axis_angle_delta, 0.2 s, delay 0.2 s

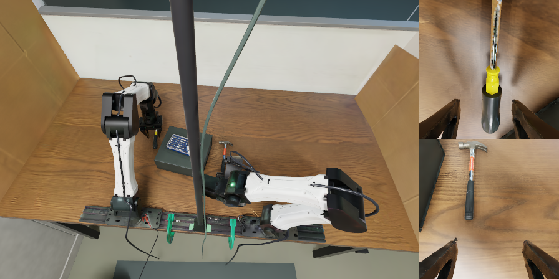R 150 -103 110, 66 -7 -75, -4 -100 5, 59. L 372 261 28, -25 -4 -97, 19 -98 0, 45. Camera -183 -36 847, 56 3 -83, 8 -100 1

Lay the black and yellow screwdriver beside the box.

right position: 0.0 0.5 0.8; rotation: 0.85 -0.01 -0.53 1.9; gripper: 6.0
left position: -0.2 -0.1 -0.7; rotation: -0.30 0.89 -0.34 1.2; gripper: 4.6
